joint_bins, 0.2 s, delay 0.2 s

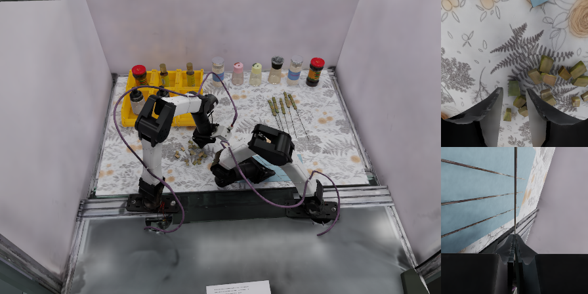R joints 76 125 71 -88 44 60, 137 -152 47, 54 -72 -43, 28 -33 90, 1. L joints -31 105 71 -55 16 78, 274 127 36, -11 -26 -96, -95 31 2, 27. Camera -593 17 1155, 61 3 -79, 4 -100 0

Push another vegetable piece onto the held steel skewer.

128 128 128 128 128 128 0 128 128 128 128 127 128 80
